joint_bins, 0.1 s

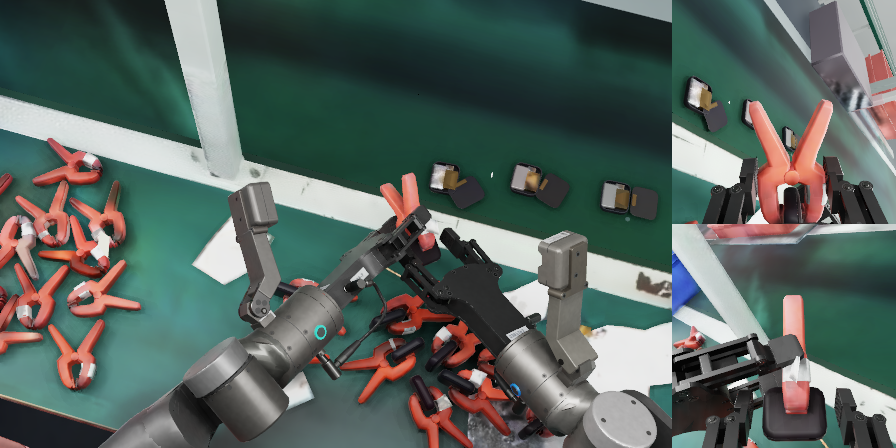R joints 47 52 -79 -109 82 -3 -5, 456 3 143, 61 76 -22, 66 -64 -40, 53. L joints -2 24 34 -119 -85 -3 36, 477 34 144, 88 -40 -28, 4 -51 86, 42. Camera 111 3 1049, 35 10 -93, 28 -96 0

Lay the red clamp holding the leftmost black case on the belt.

128 128 128 128 128 128 128 192 127 128 127 128 128 128 128 71
